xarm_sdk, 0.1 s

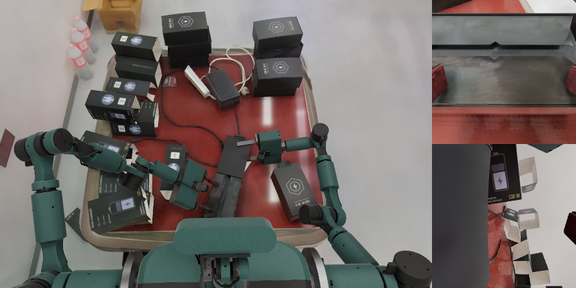R 486 -87 88, -7 99 -13, 21 14 97, 86. L 317 27 87, -21 -74 -64, -96 27 0, 86. Camera -38 11 1183, 46 0 -89, -2 -100 -1
right.set_servo_cartesian([485.5, -87.2, 88.0, 97.6, -12.4, -177.6])
right.set_gripper_position(848)
left.set_servo_cartesian([317.2, 27.3, 86.5, -180.0, -50.3, -105.6])
left.set_gripper_position(847)

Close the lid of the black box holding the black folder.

right.set_servo_cartesian([482.9, -87.7, 98.8, 97.5, -7.4, -177.1])
right.set_gripper_position(849)
left.set_gripper_position(848)
